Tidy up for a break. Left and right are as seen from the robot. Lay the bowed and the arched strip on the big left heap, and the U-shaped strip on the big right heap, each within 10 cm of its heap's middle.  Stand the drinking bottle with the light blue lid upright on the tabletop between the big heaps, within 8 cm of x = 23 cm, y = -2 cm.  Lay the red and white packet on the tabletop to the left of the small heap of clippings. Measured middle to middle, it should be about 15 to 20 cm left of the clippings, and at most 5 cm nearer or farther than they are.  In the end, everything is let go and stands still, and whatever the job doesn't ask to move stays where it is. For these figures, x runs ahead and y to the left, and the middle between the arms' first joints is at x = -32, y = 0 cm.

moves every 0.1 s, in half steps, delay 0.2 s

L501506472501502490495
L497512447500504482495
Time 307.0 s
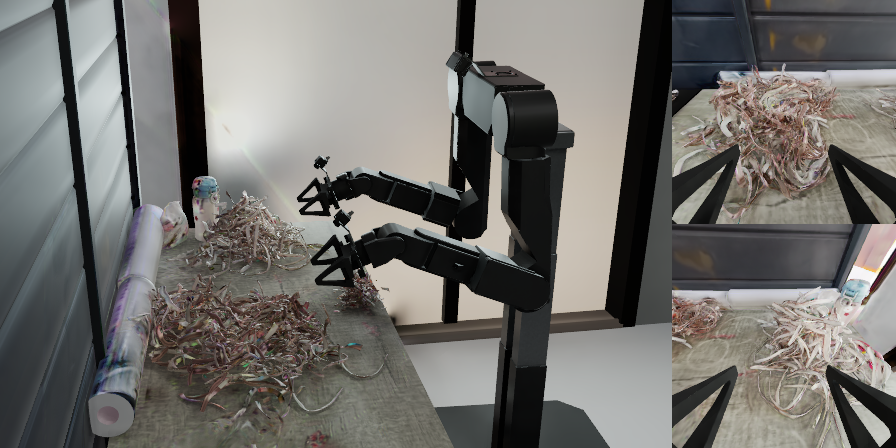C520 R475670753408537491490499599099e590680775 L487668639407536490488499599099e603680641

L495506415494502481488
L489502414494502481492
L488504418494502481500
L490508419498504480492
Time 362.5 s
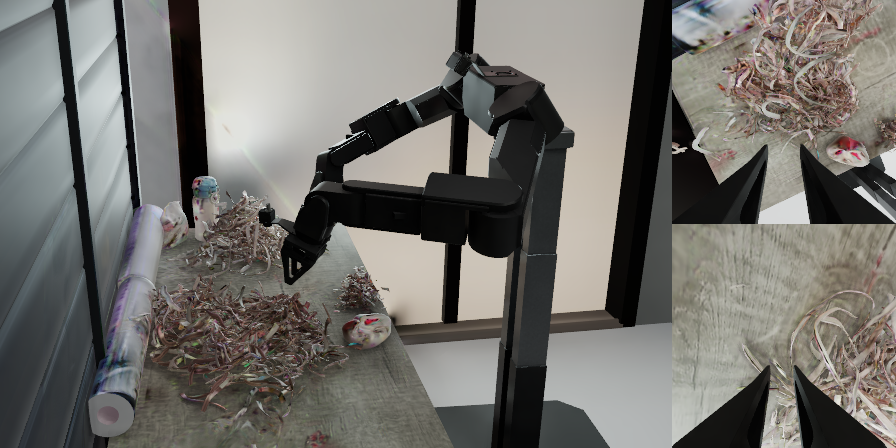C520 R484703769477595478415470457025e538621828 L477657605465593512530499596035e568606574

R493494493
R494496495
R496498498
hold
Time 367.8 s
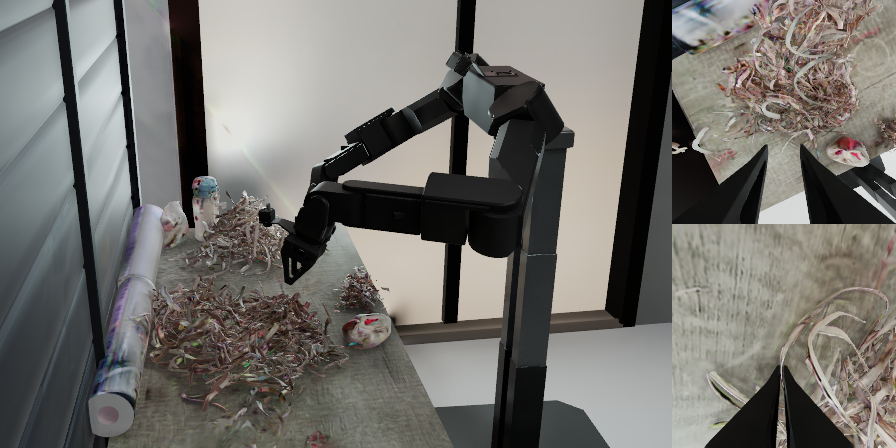C520 R480711765476594477413469462004e536626823 L477657605465593512530499596035e568606574

R508406501
R480380502499498508497
R468368499499498510497
R470368499499498510497
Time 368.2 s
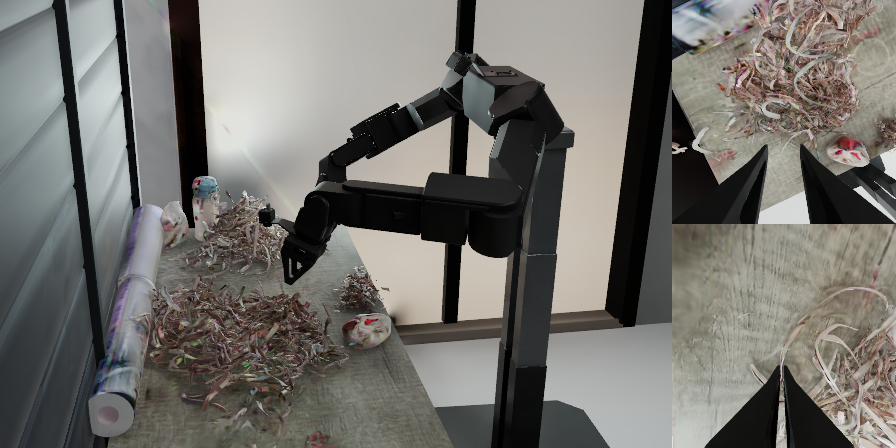C520 R487700764480595477412472462004e539623827 L477657605465593512530499596035e568606574

R474372501499498508497
R457380506501498506497
R437386510501498506497
R420416512502498504497
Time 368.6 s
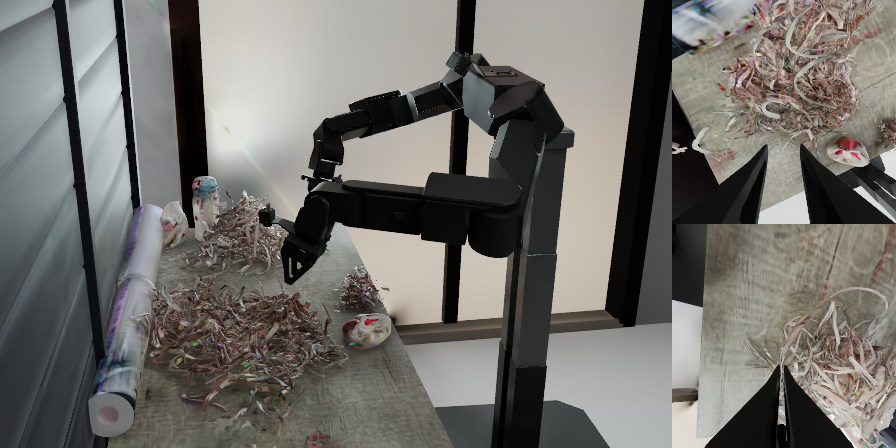C520 R484677764479595476412471461004e538613830 L477657605465593512530499596035e568606574

R416448516504498500497
R419464510504498496497
R416472512504498496497
R410476515504500496497
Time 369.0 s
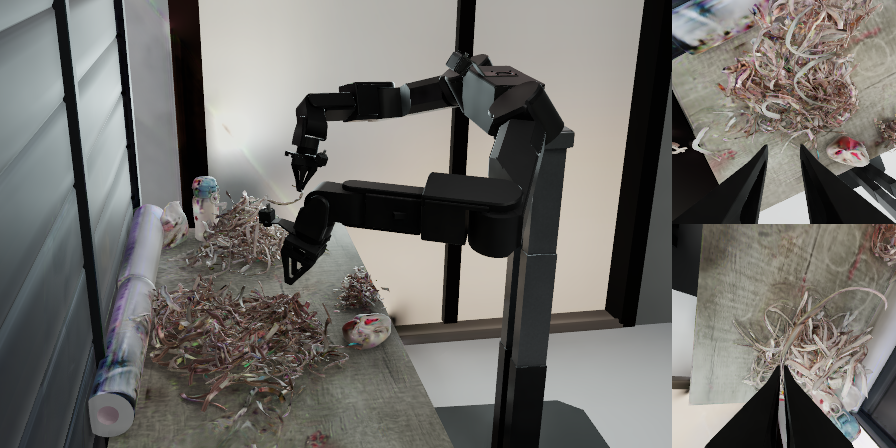C520 R473664766482596478414474457004e531607827 L477657605465593512530499596035e568606574

R415480509503500494497e443454450
R415484507502500496497e441428448
R426490521508498497497
R452500517506500497497
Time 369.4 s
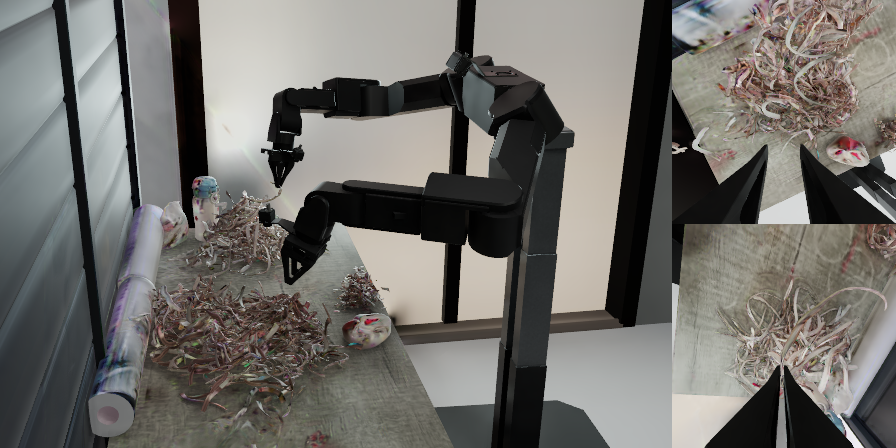C520 R458661768487597478414478454004e521603818 L477657605465593512530499596035e568606574

R467514513506502499497
R469518511
R469514511e481472472
R477500508e484470478
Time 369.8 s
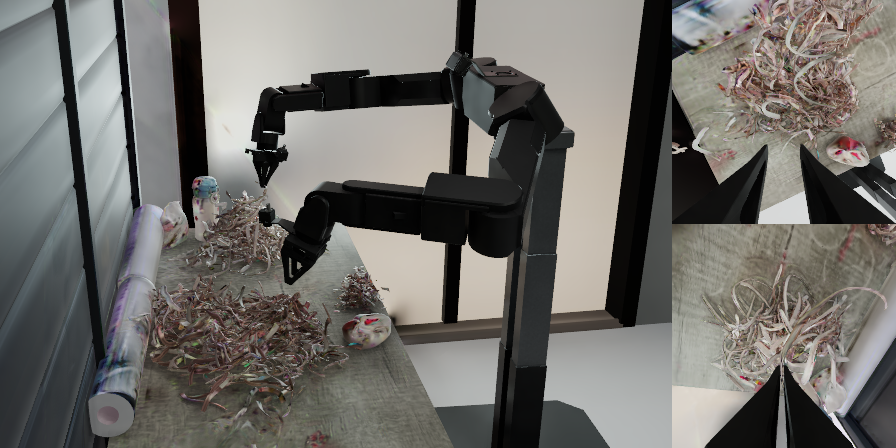C520 R449663770489597480414481452004e514594811 L477657605465593512530499596035e568606574

R481496512506502503497
R481502508
R483508504
R486508503
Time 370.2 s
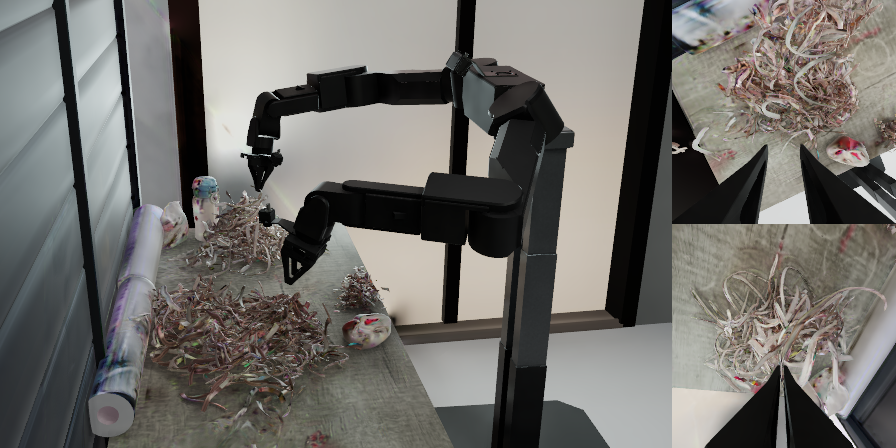C520 R446666771489597481414481453004e512592808 L477657605465593512530499596035e568606574

R486506503
R485506505
R487506505
R491504505e493488489
